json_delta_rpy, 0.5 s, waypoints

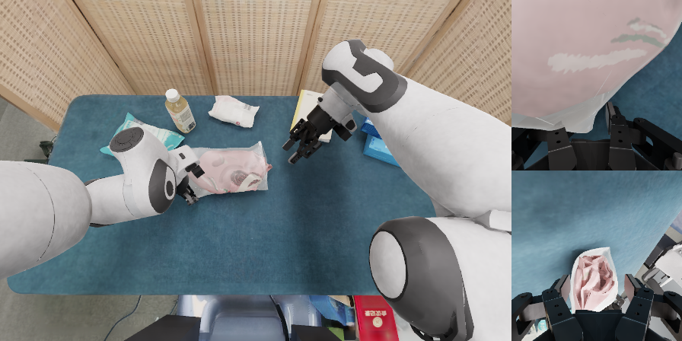R 602 -99 116, -51 57 -64, -84 -18 50, 63. L 474 198 25, -6 -16 -98, -74 -65 15, 24. Camera 287 -8 754, 37 1 -93, 7 -100 1

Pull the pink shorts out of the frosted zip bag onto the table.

{"right": {"position": {"x": -0.3, "y": 0.8, "z": -2.2}, "rotation": {"roll": 0.0, "pitch": 0.0, "yaw": 0.1}, "grip": 0.66}, "left": {"position": {"x": -13.1, "y": 1.3, "z": 9.7}, "rotation": {"roll": 4.1, "pitch": -16.0, "yaw": -1.0}, "grip": 0.06}}
